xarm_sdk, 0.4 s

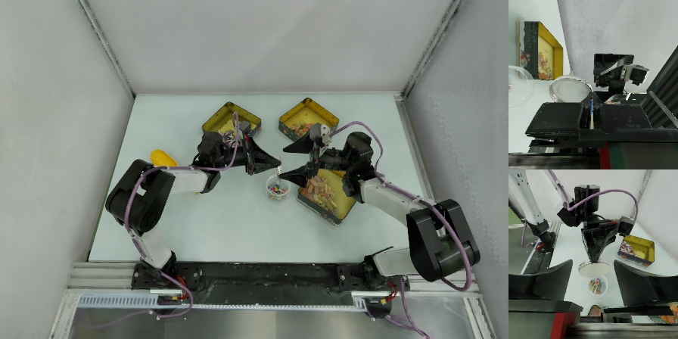R 273 -48 231, 14 99 -2, 99 -14 -2, 87. L 284 -20 214, 18 -98 -3, 3 -2 100, 1. Camera -179 13 951, 51 3 -86, 2 -100 -3
right.set_servo_cartesian([273.1, -47.6, 230.8, -134.1, -88.6, 36.0])
right.set_gripper_position(841)
left.set_servo_cartesian([284.4, -20.2, 213.7, 91.4, 1.4, 10.3])
left.set_gripper_position(7)

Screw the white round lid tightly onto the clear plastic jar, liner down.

right.set_servo_cartesian([277.7, -43.7, 233.7, -117.0, -88.8, 18.2])
right.set_gripper_position(849)
left.set_servo_cartesian([286.9, -22.7, 219.1, 90.5, 0.7, 10.9])
left.set_gripper_position(0)
